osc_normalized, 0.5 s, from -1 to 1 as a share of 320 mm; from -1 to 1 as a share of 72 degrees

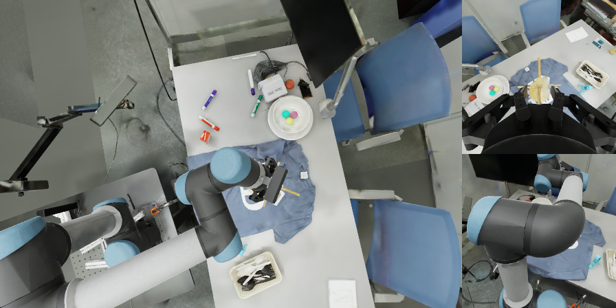R 593 74 388, 36 -34 -87, -68 -73 0, 54. Camera 492 162 1084, 2 6 -100, 94 -35 0

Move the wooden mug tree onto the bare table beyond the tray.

[0.065, -0.061, -0.152, 0.000, 0.000, 0.000, -0.26]
